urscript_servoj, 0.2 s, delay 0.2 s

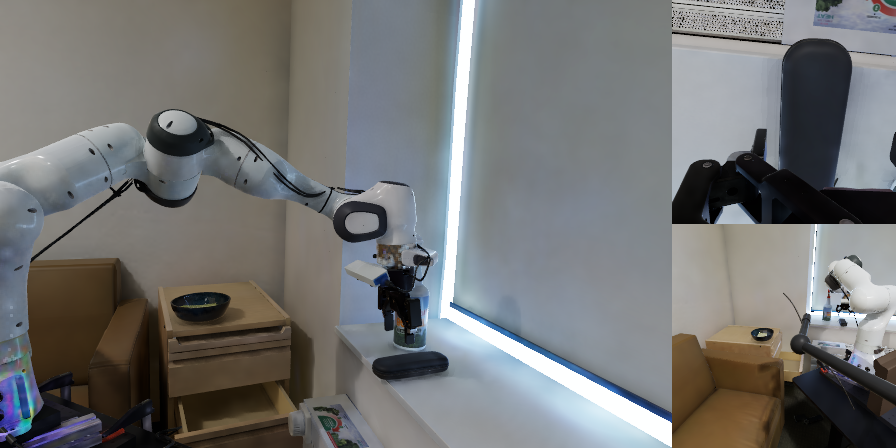R joints -7 64 -51 -74 51 119 -25, 572 -499 136, 5 -6 -100, 66 75 -1, 89. Camera -379 -817 498, 89 45 -11, 46 -89 3
servoj([-0.1296, 1.1129, -0.8880, -1.2978, 0.8977, 2.0811, -0.4326])
rq_move(2)

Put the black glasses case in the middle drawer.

servoj([-0.1954, 1.2250, -0.8279, -1.2151, 0.9515, 2.1610, -0.4286])
rq_move(0)
